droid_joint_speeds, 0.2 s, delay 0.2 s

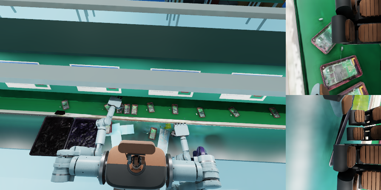R joints 84 -116 97 87 -76 13 -140, 390 -319 33, 3 -1 -100, -95 32 -3, 7, tips -70 -82 99, -69 -98 103, -45 -106 100, -14 -82 62, 6 -92 53. L joints -104 -100 -94 77 -19 -14 -131, 593 218 59, -11 21 -97, 97 24 -6, 117, tips -78 57 118, -105 186 106, -80 199 102, -12 82 61, 8 92 53. Camera -143 -18 1338, 57 0 -82, 4 -100 3

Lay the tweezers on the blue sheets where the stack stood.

[0.08, -0.01, -0.10, -0.09, -0.10, -0.03, 0.22, 0.97, 0.000, 0.000, 0.000, 0.000, 0.000, 0.000, 0.000, 0.000, 0.000, 0.000, 0.000, 0.000, 0.000, 0.000, 0.000, 0.00, 0.00, 0.00, 0.00, 0.00, 0.00, 0.00, 0.19, 0.000, 0.000, 0.000, 0.000, 0.000, 0.000, 0.000, 0.000, 0.000, 0.000, 0.000, 0.000, 0.000, 0.000, 0.000]
